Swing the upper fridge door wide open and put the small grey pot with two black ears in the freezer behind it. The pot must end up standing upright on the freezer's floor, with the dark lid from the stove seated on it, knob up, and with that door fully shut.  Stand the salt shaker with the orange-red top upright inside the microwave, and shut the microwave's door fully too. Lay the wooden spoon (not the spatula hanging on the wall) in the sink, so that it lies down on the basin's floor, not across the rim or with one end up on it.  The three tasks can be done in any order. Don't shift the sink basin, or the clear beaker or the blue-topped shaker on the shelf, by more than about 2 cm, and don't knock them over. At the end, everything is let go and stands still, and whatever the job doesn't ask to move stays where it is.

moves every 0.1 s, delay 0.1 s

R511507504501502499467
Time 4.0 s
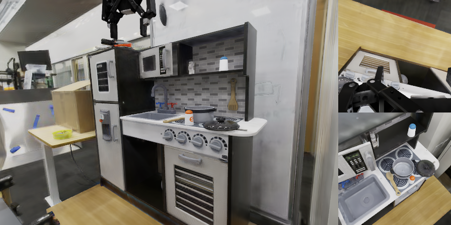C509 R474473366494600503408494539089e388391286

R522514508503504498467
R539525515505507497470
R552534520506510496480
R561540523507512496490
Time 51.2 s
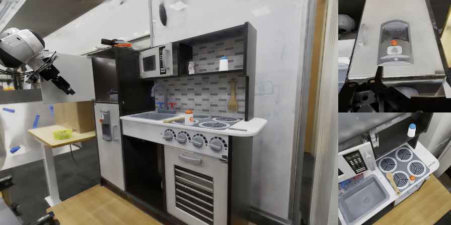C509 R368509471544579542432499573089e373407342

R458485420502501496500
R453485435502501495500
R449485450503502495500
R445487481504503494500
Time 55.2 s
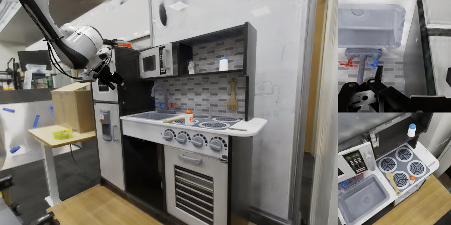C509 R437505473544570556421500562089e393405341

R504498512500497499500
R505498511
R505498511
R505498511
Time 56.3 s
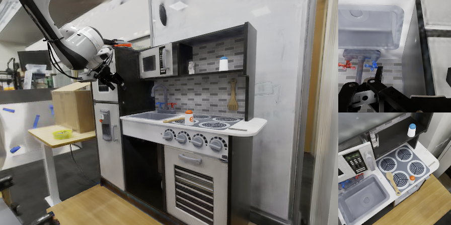C509 R437505472542571556421498562089e394404340

R519471447495504501460
R526463438494504501460
R537455438494504500462
R544452441494503500473
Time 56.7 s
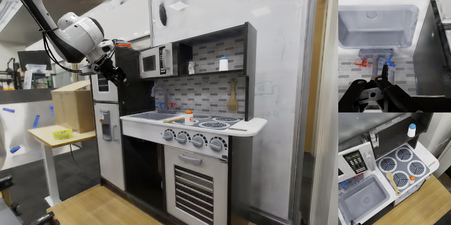C509 R446496461543574552425497566065e396399331

R548451446495502500483
R548453449495502500493
R548455453495502499500
R547456456495502499500
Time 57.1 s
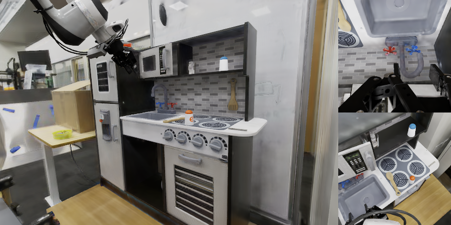C509 R464481449545574549428497569048e397395318

R550459469496501498500
R554462481498500497500
R555472502500499494500
R555480520502499493500
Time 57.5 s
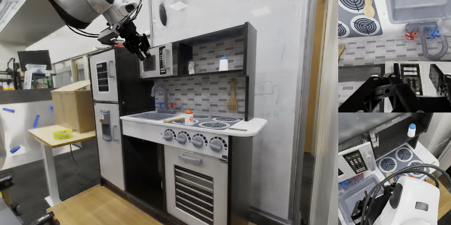C509 R481468441547573549430498571048e398394314

R545498530501499493500
R537514536500498495500
R527522533499498496488
R521521528499497497488
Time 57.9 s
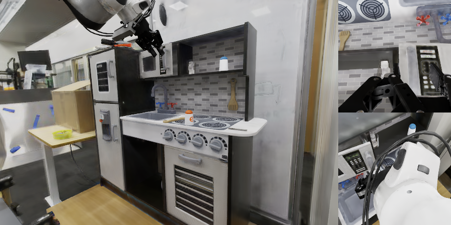C509 R493469447550570550431499572046e401396321

R515515522499498498490
R511509517499498498500
R507503513499498498500
R503500510499497498500
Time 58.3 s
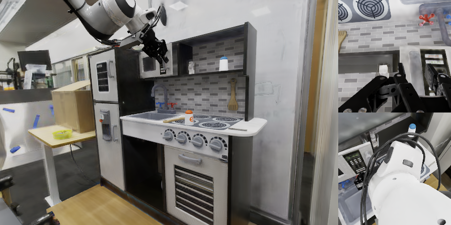C509 R497474451551570550431499572036e404399327

R501499508499497498500
R500498506499497499500
R500499505
R499499505
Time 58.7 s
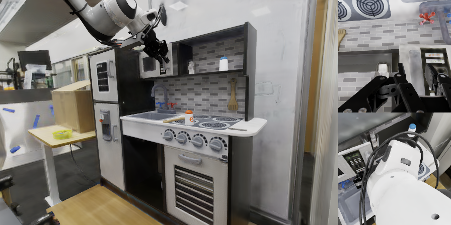C509 R497474452551570550430499572036e404400328

R500500504
R500500503
R500501502
hold
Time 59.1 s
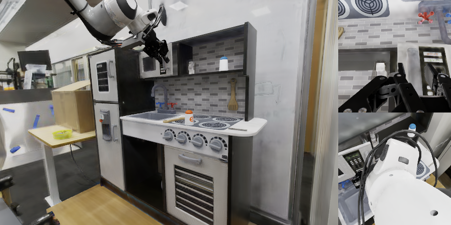C509 R497473453551570551429500570036e405400329

hold
hold
hold
hold
R500500499500501500464
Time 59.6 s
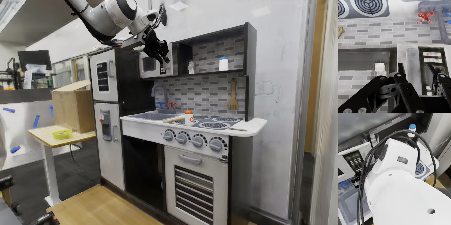C509 R497474453550570551429500570036e405400329

R500500499500501500464
R500500499500501500466
R500500499500501500477
R498500500500500500482
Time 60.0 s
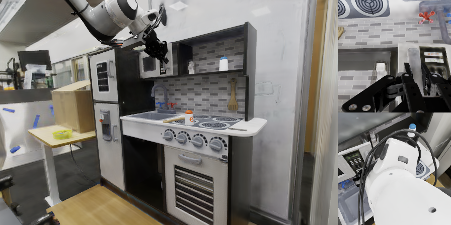C509 R497474453551570551429501570019e405400329

R498500500500500500482
R498500500500500500482
hold
hold
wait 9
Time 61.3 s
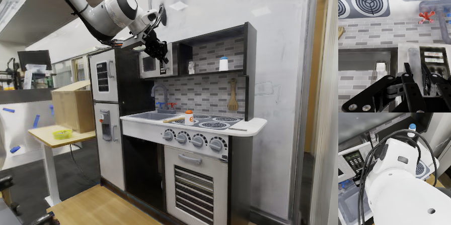C509 R497474453551570551429501570019e404400328

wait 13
R487500492500502500490
R475500484500503500490
R460500477500505500490
R449500473499505501490
R441500474500505501490
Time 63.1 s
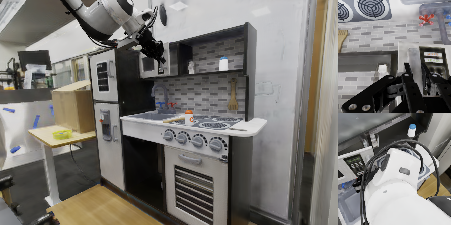C509 R492474450554569548433501574019e402398326

R436500476500505502490
R435499481501504502490
R434499486501504502490
R435499492501504501490
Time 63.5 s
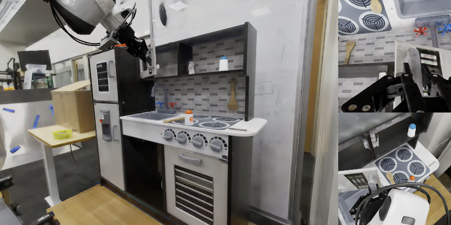C509 R474474442558570543439502579020e397394314

R435499496501504501490
R436499502501505501490
R438499506501505501490
R441499511501505500490
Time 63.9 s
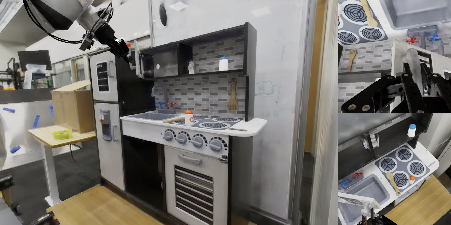C509 R455474441560570538444502583021e394392308

R444499515502505500490
R448499520502506500490
R452499522501507500490
R459499524500508500490
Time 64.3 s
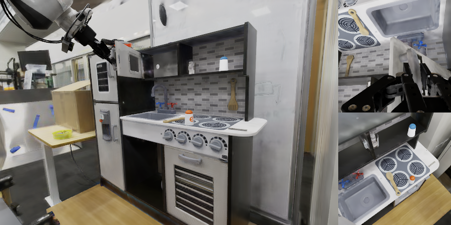C509 R436474445562569537447501585020e390392310

R462500526500508501490
R469500525500508502490
R475500523500507502490
R478498513500506503514
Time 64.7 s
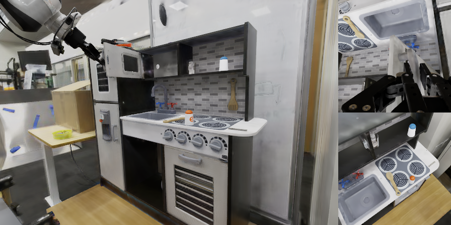C509 R426474450565568534452502587019e388393314

R478497504500505503507
R469493485500504504507
R461490468499503504500
R461489456498503505500
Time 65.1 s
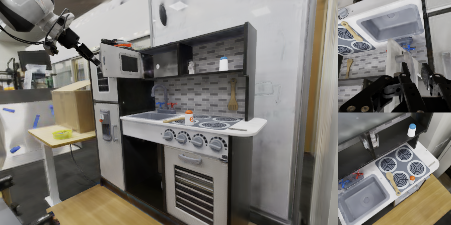C509 R417473451565568533454501589025e386393315

R464489447498503505500
R487494448498506505500
R509498452498508504500
R537504454498513504500
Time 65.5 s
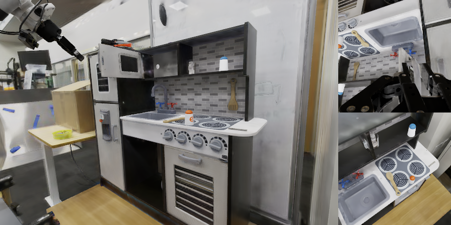C509 R406468438565570531456501590025e386391305

R555508454499516503500
R568511454499518503500
R574512454499519503500
R577515459500517503537
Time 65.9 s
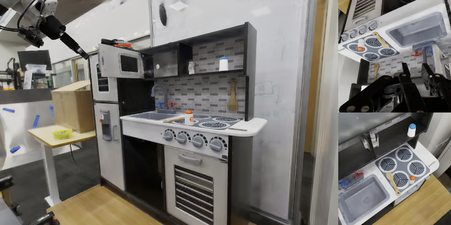C509 R422470426568571520471501596025e389391298

R577518463500516502537
R578524471501513501534
R577529479501511501524
R576535487502508501515
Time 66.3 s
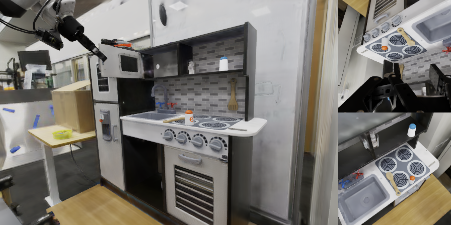C509 R444475415570571509486502599057e391391297

R576539494501507500505
R576542499501506500500
R577544502501505500500
R578545504501505500500
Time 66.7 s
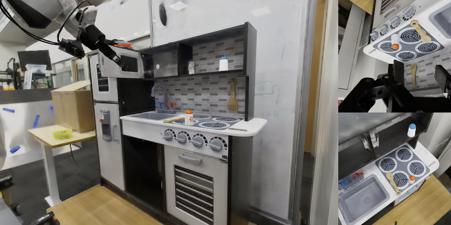C509 R464486411571571505491501600062e393391303

R581543505501505499500
R582542507501505499500
R583542508501505499500
R580546509500505499500
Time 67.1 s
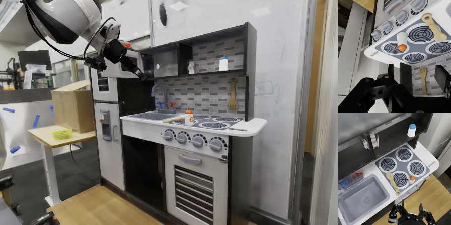C509 R484498409571571502496501600062e397394315

R576550509500504498500
R562550509500503498500
R550549509
R537541509
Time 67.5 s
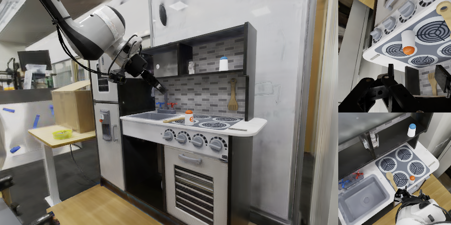C509 R500512409572570499499502600062e402399329

R530532508
R526523507
R524517505
R522511504
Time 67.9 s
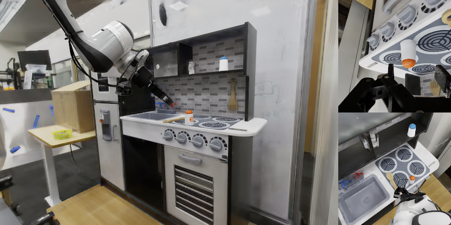C509 R503520411572569499500503600062e405404336

R519507503
R518504502
R516504501
R516504501
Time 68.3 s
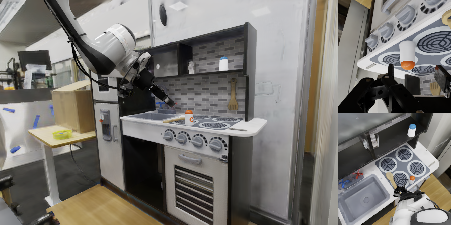C509 R504521411572569499500502600062e406405338

R516504501
R514504500
R510503501
R504502501
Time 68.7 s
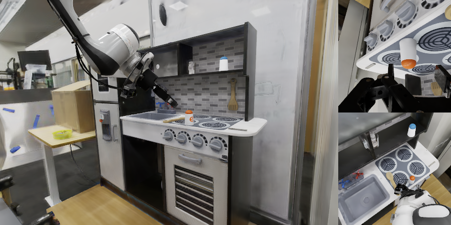C509 R508521411572569499500501600062e407406338

R500501502
R498500502
R497499501
R497499500
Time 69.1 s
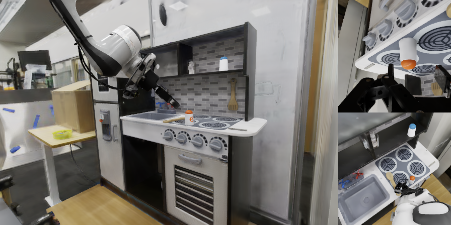C509 R508522412572569500500501600062e408407339

R498499499
R499499499
R499498498
R499498498
R499498498
R499499498
R499498498
R499498498
R499499498
R499499498
R499499498
R499499498
R508509497
R518519495500500501500
R526527495
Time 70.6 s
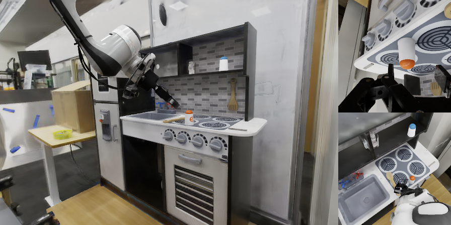C509 R509522411572569499500501600062e408407340

R531533498
R531531504
R528528509
R522523511
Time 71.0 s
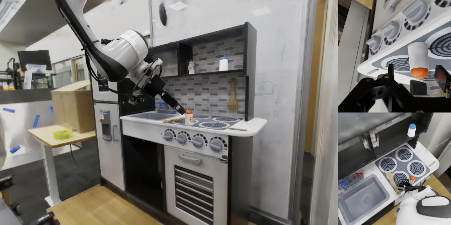C509 R515529408571570498501502600062e412410342

R518518512
R514514511
R511510510
R509508509
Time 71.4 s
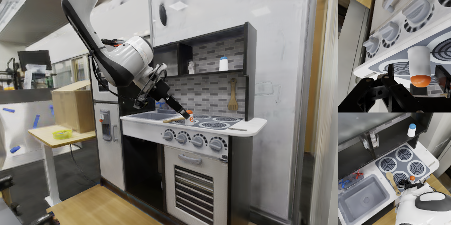C509 R518532409571570498500503600062e414413345

R508507508
R507507507
R507508507
R507507505
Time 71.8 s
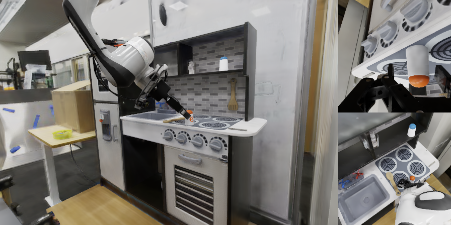C509 R519532410571570499500502600062e414414346

R505506504
R503503503
R501500502
hold
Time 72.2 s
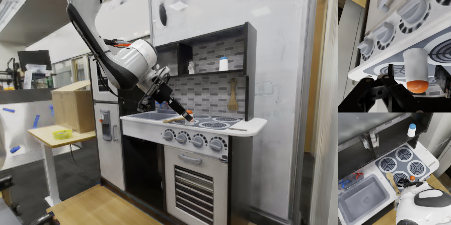C509 R520534411571570500500501600062e415416347

R499498500
R498498499
R498499498
R498499498
R498499498
R498499498
R498499498
R498499498
R498499498
R498499498
R498499498
R498499498
R498499498
R498499499
hold
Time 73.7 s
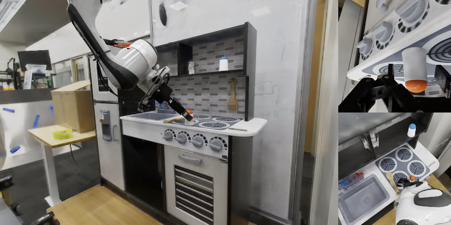C509 R520534411571570500499500600062e415416347

hold
hold
hold
hold
R500500500500500500460
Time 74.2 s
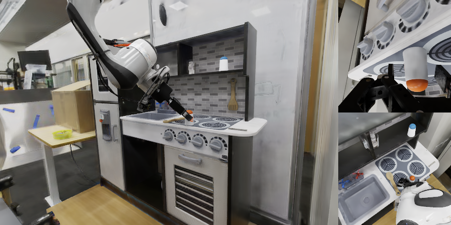C509 R520534410571570500500500600062e415416347

R500500500500500500460
R500500500500500500460
R500500500500500500460
R500500500500500500461
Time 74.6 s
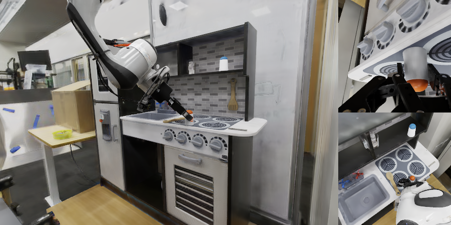C509 R520534410571570500500500600033e415416347

R500500500500500500467
R500500500500500500467
R500500500500500500467
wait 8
R498487504
R497474507
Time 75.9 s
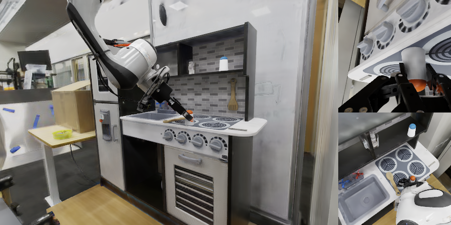C509 R520533411571570500499500600033e414415346

R496454508
R495439507
R488431512498495501490
R480429517497490501490
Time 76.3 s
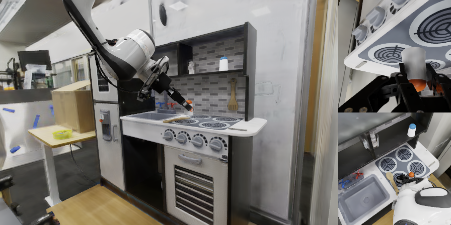C509 R520518416572569503498498600033e412410341

R472432523497485501490
R468435526496483501490
R465440531496481501490
R463443535496479501490
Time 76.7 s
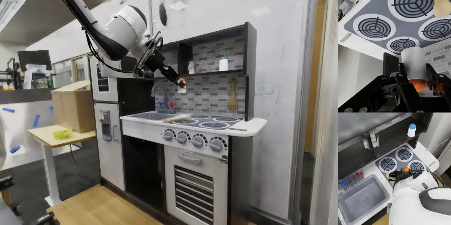C509 R512497426571568515481498598033e408402332

R461451542497478501490
R460458548497476502490
R459470556498475502490
R461477562498474501490
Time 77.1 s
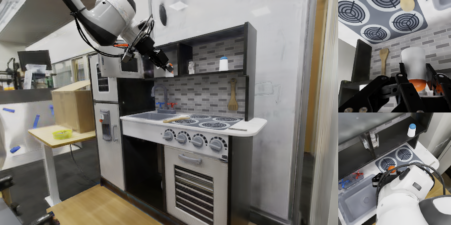C509 R498483439565570530459499591033e404399327

R470484566499475500490
R479488568499477499490
R502495566499480499490
R521501564499483499490
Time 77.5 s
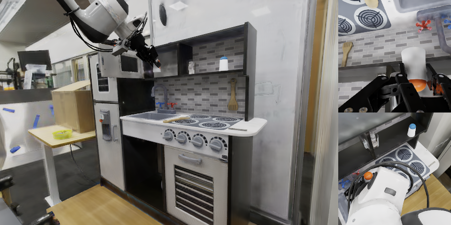C509 R486477456556570544438500579033e405400329

R538506561500485499490
R547509560501487499490
R548510555501488499490
R545509552501490500490
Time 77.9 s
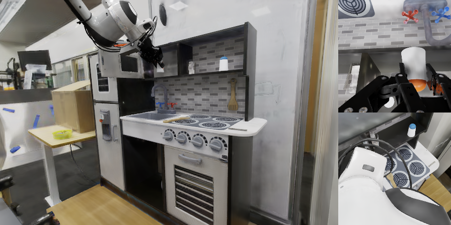C509 R494478469550571550428501570033e411407337

R537509544502492500490
R530510537502494500490
R523513527501496501490
R517514520
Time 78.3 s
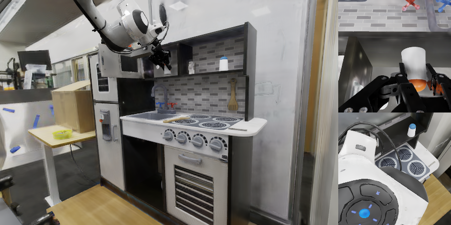C509 R501480478547570554424501565033e418414343

R514511514
R512508510
R511505508
R511504506
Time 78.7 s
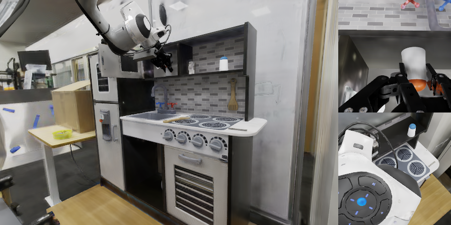C509 R502481480547570555423501564033e420417345

R510505506500500501526
R510505505500500501526
R507505504500500501526
R503503502500500500518
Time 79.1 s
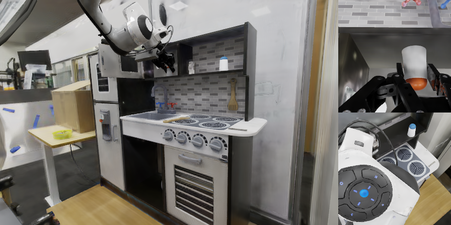C509 R504482481546570555423500564050e422419346

R500501501499500500508
hold
R498498499
R498499498
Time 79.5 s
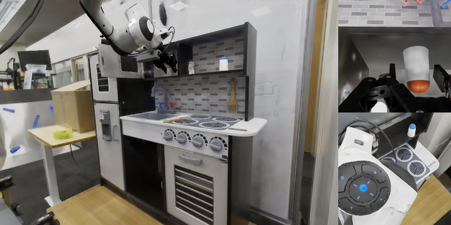C509 R505482482546570555423500564059e422420346

R499500498
R499500498
R499500498
R499500498
R499500498
R499500498
R499500498
R499500498
R499500498
R499500498
R499500498
R499500498
R499500498
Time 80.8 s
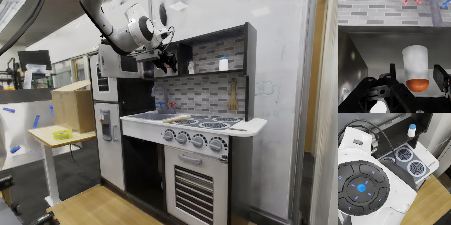C509 R505482482546570555423500564059e422420347

R499500498
R499500498
R499499498
hold
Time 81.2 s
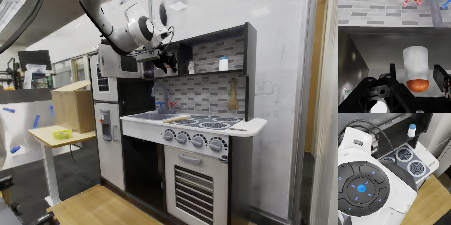C509 R504483481546570555423501564059e422419346

hold
hold
hold
hold
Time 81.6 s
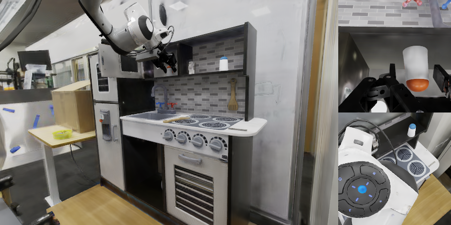C509 R504482481546570554423501564059e421418346

hold
R492500491
R484499480
R474497469
R467495460
R459494452501501500460
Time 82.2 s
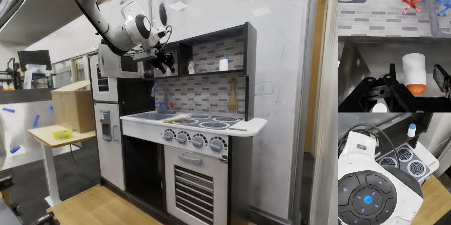C509 R500483476546571554423501564059e418413342

R454494447501502501460
R446492443499505503460
R440490441498507505465
R436488440497509506475
